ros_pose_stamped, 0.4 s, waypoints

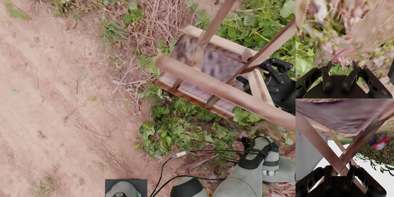R 577 -110 595, 54 84 0, -84 54 0, 55. L 228 -361 42, 6 17 -98, -100 6 -5, 76. Camera 487 145 1055, 3 3 -100, -1 -100 -3
right_pose: {position: {x: 0.5766, y: -0.1103, z: 0.5945}, orientation: {x: -0.341, y: 0.619, z: 0.340, w: 0.621}}
right_gripper: {position: 0.0554}
left_pose: {position: {x: 0.2277, y: -0.3607, z: 0.0419}, orientation: {x: -0.683, y: 0.724, z: 0.044, w: 0.082}}
left_gripper: {position: 0.0758}

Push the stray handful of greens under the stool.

right_pose: {position: {x: 0.5758, y: -0.1100, z: 0.5949}, orientation: {x: -0.341, y: 0.617, z: 0.341, w: 0.622}}
right_gripper: {position: 0.0157}
left_pose: {position: {x: 0.2268, y: -0.3406, z: 0.0269}, orientation: {x: -0.679, y: 0.725, z: 0.073, w: 0.093}}
left_gripper: {position: 0.0763}
